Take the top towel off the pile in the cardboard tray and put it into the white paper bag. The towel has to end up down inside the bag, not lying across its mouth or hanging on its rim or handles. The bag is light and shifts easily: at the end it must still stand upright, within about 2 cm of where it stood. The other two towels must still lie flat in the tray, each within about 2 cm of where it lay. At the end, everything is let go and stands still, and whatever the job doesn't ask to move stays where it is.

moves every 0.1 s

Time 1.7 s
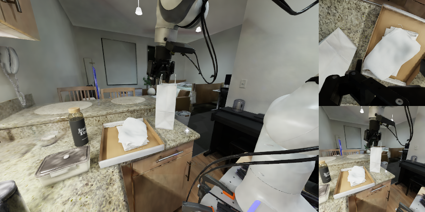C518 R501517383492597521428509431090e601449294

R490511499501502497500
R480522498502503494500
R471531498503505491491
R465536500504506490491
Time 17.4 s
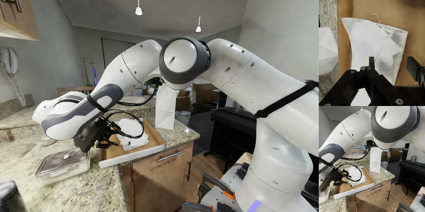C518 R449592379561565545449576460051e516499336

R503500497498499502460
R503500497498499503460
R503500497498499503465
R504499497498500502476
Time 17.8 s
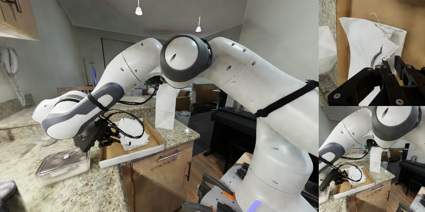C518 R448592378559567546448575459018e516498336

R505500498499500501482
R504502497499501500482
R503503497499500499482
R501503498
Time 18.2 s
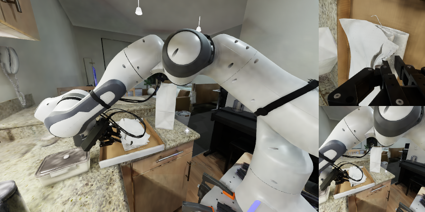C518 R450592378559567545447574458018e517495336

R499502499
R499501499
R498501499
R498501500
R498501500
R498501500
R498501500
R498501500
R498501500
R498501500
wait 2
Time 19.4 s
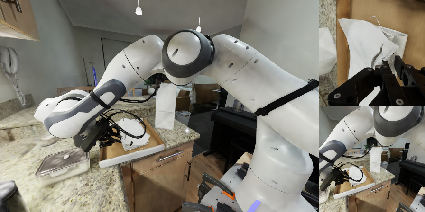C518 R450592378559567545447574458017e517495336

hold
hold
hold
hold
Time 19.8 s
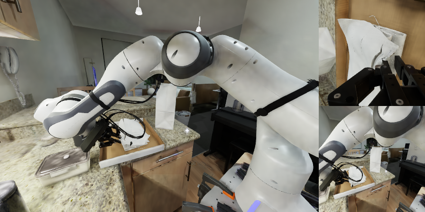C518 R449593378559567545447574458017e517496336

hold
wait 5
R503492501499500500490
R504486502497499500490
R506476502494498500490
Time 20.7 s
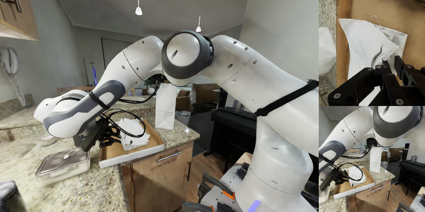C518 R450592378559567544448574457017e517496336

R508468503492497501490
R510463503491497501490
R513461502491496502490
R513471500494497501490
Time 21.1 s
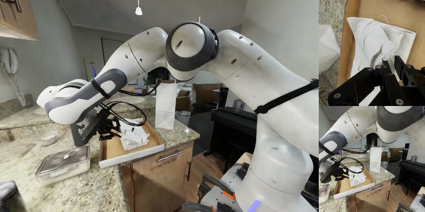C518 R450583379558571540449570450017e520491338

R512481498496498501490
R510491497
R509496496
R508498496
